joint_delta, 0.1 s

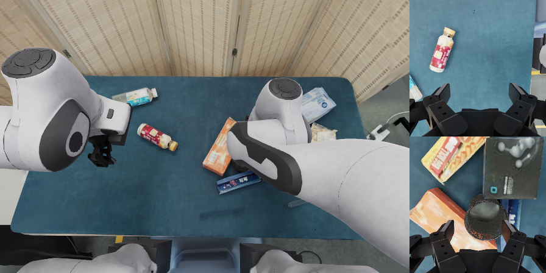R joints 12 -8 0 -152 4 144 36, 406 -154 146, -1 4 -100, -95 -31 0, 68. L joints -1 -41 0 -153 1 112 46, 329 246 304, 0 2 -100, -100 4 0, 85. Camera 124 -16 867, 39 3 -92, 4 -100 -2

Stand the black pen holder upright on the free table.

R503534518527471505555499
